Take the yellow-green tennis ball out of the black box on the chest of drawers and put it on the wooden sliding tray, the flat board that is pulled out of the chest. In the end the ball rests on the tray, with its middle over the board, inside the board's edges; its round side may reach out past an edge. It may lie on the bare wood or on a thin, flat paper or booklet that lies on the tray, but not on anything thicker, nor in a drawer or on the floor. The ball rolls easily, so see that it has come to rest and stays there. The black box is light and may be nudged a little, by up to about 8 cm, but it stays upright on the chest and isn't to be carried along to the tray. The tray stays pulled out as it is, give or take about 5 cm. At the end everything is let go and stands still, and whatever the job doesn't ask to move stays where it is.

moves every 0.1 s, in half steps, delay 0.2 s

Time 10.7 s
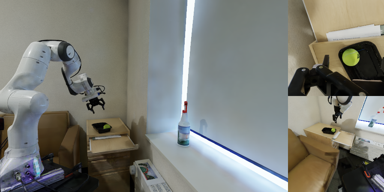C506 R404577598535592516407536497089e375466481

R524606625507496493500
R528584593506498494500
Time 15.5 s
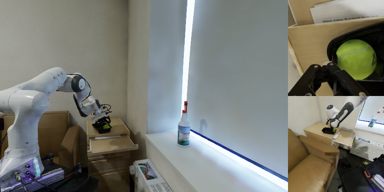C506 R413621628538589523409541494064e379510508

R515384423495500511490
R527392379489500520490
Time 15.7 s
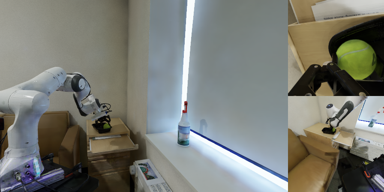C506 R413618629538589524409541494064e379509507

R541428335482500530490
R550458308480500536490
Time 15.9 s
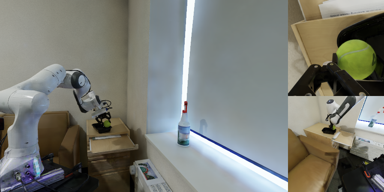C506 R415610628537590524408539495064e381502505

R550496299480500542490
R544518302481498543490
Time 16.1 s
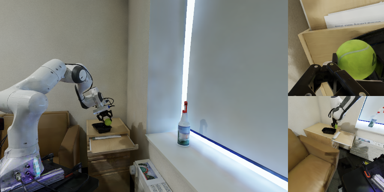C506 R419605619530593520405532495064e386494500

R534546325484498540490
R526564348488498536490
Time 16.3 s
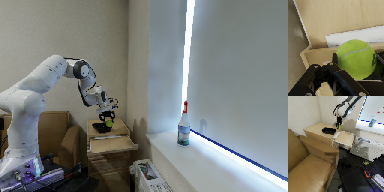C506 R423605609523596516403524495064e391488495

R514574386492498526490
R505576419496498518490
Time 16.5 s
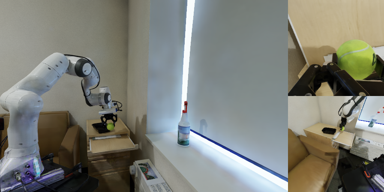C506 R429610593510599509401510494064e399484489

R497570456502500510490
R494566478504500504490
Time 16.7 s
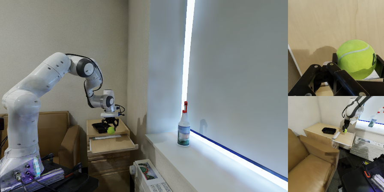C506 R431614586504600506400504494064e403484486

R494556489
R500548492
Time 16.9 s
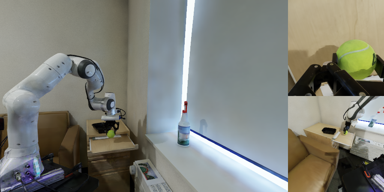C506 R431621581500600504400500494064e405486486

R508536494
R513530495
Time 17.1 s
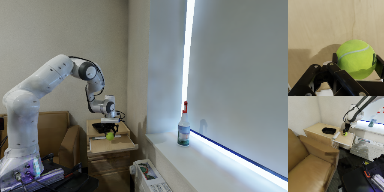C506 R430626580498600505400499494064e406489487

R513524498504498496490
R514520500504498496490
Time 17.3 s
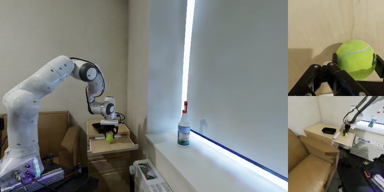C506 R429628579498600505400498494064e407490487

R514514502504498496490
R516508504506498494490
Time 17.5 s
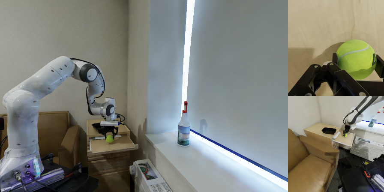C506 R429630579497600505400497494064e407491487

R516504504506498494490
R516502501504498493490
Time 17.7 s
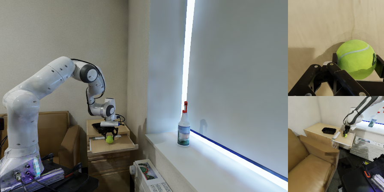C506 R429631579497600505400497494064e408492488

R516502501503498494490
R516502501503498494490
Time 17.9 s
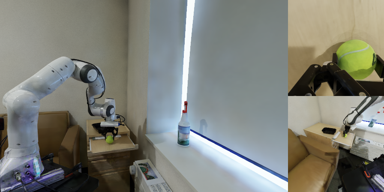C506 R429631579497600505400497494064e408492488

R513502501503500494490
R507502501
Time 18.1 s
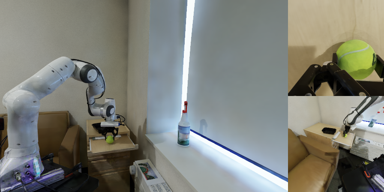C506 R430631579497600505400498494064e408492488

hold
hold
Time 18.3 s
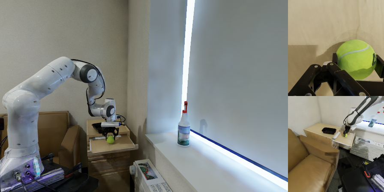C506 R431632579499600506400499493064e407492488

R497498497
R498498496
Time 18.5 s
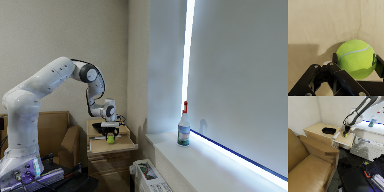C506 R431632580500600507400500493064e407492489

R498498496
R498498496
